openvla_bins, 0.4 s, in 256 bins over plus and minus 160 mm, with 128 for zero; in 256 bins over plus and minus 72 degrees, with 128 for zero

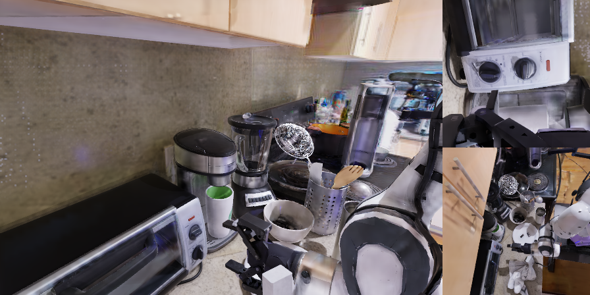R 10 208 468, -76 -4 65, -6 -99 -14, 87. Camera 524, 1 -93 -36

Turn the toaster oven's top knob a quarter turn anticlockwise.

done
